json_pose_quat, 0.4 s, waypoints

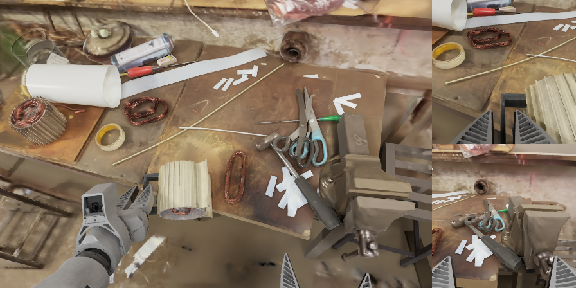R 394 -308 147, 90 -17 -41, -17 -98 3, 119. L 541 82 94, 72 11 -68, 15 -99 -1, 25. Base. Camera 341 -201 687, 48 17 -86, 9 -99 -14
{"right": {"position": [0.394, -0.308, 0.147], "rotation": [0.059, 0.838, -0.063, 0.539], "gripper": 0.119}, "left": {"position": [0.541, 0.082, 0.094], "rotation": [0.032, -0.915, -0.066, -0.397], "gripper": 0.025}, "base": [0.000, 0.000, 0.000]}

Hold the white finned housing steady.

{"right": {"rotation": [0.057, 0.838, -0.063, 0.539]}, "left": {"position": [0.550, 0.085, 0.078], "rotation": [0.031, -0.915, -0.069, -0.397]}}
